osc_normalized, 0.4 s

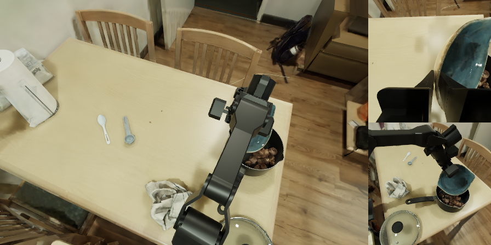R 549 -37 199, 52 9 -85, 2 -100 -9, 4. Camera 153 0 765, 48 18 -86, 37 -93 1

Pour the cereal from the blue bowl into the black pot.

[-0.261, 0.115, -0.044, -0.422, 0.051, 0.717, 1.00]
